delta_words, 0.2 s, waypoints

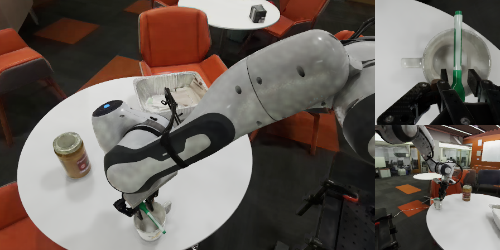R -76 677 308, 21 95 -22, -72 0 -70, 34. Camera 769, 5 71 70, 100 -7 0

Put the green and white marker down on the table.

R right 3 up 7 near 1 tipright 1 close 1
